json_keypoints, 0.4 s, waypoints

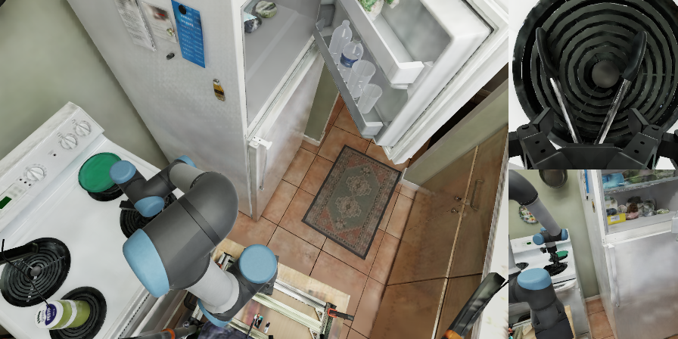R 156 468 47, 0 0 -100, -11 99 0, 85. Camera -115 -13 1074, 44 10 -89, 22 -98 0
{"arm": {"points": [155.8, 467.9, 167.2, 162.4, 415.7, 47.3, 150.4, 519.6, 47.0]}}

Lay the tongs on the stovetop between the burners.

{"arm": {"points": [154.9, 466.9, 154.5, 161.1, 413.6, 35.0, 148.9, 517.9, 34.0]}}
